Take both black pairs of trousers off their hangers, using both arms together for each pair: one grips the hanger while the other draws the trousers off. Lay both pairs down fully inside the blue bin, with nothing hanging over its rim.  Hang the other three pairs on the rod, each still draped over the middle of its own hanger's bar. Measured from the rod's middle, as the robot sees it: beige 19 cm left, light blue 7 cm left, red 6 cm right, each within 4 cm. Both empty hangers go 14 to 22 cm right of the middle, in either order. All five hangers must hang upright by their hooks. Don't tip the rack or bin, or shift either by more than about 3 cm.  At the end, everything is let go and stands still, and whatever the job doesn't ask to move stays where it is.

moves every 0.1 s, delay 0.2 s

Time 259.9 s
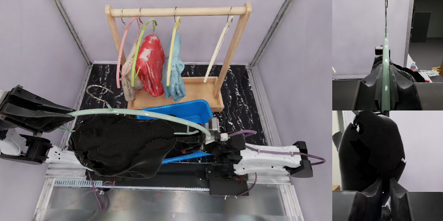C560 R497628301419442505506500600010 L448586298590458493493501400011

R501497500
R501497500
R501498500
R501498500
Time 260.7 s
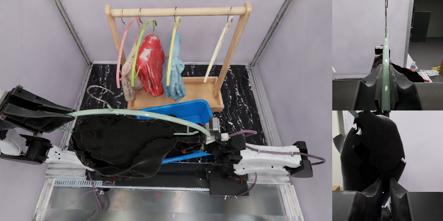C560 R497627301419441505506500600010 L448587298591458493493501400011

hold
hold
hold
hold
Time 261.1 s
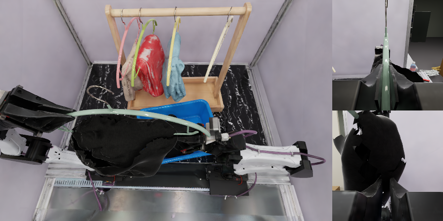C560 R497627301419441505506500600010 L448587298591458493493501400011

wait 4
R500500503
R501499506
R501498508499500500491
R501498510
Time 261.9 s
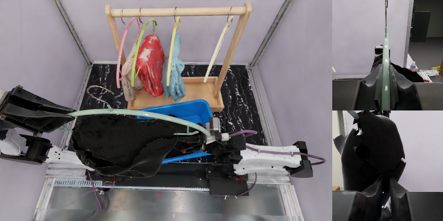C560 R497627302419441505507499600010 L448587298591458493493501400011

R501500509498499500491
R500501507
R500502506 L500501500
R499502507497499499491 L500501500
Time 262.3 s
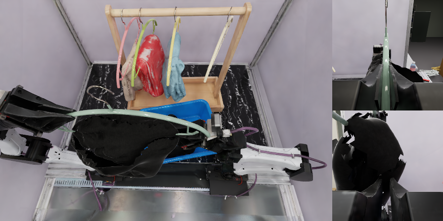C560 R498625305420440506508500600010 L448587298591458493493500400011

R499502508497499498492
R499502509497499498491 L500502500
R498503510497499498491 L500502500
R497505507497499497491 L500502500
